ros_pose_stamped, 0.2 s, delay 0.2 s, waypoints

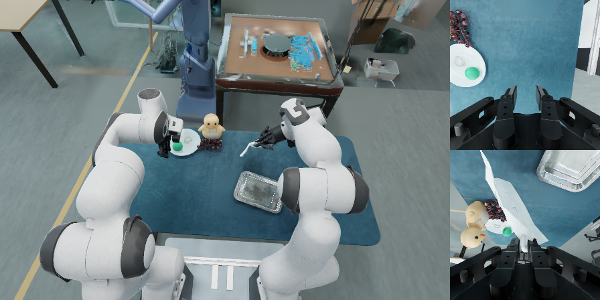R 569 -153 255, 2 73 -68, -100 -2 -6, 10. L 444 253 338, -2 0 -100, -100 2 2, 30. Camera -128 0 1212, 56 0 -83, 3 -100 2
right_pose: {position: {x: 0.5686, y: -0.1529, z: 0.2548}, orientation: {x: -0.663, y: 0.634, z: 0.267, w: 0.297}}
right_gripper: {position: 0.0104}
left_pose: {position: {x: 0.4440, y: 0.2531, z: 0.3381}, orientation: {x: 0.700, y: -0.714, z: -0.006, w: 0.006}}
left_gripper: {position: 0.0299}

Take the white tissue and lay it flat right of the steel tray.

right_pose: {position: {x: 0.6063, y: -0.2311, z: 0.2481}, orientation: {x: -0.678, y: 0.615, z: 0.278, w: 0.291}}
right_gripper: {position: 0.0000}
left_pose: {position: {x: 0.4463, y: 0.2511, z: 0.3372}, orientation: {x: 0.698, y: -0.716, z: -0.001, w: 0.002}}
left_gripper: {position: 0.0296}
